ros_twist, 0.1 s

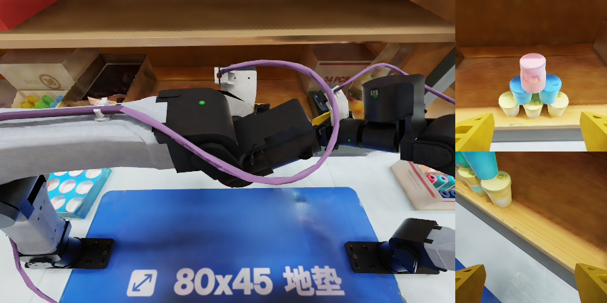R 258 -196 204, 65 51 -56, 62 -79 1, 71. L 223 -10 298, 96 1 -27, 1 -100 0, 69. Camera -82 -3 555, 60 2 -80, 1 -100 -1

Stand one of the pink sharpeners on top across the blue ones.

finished: true
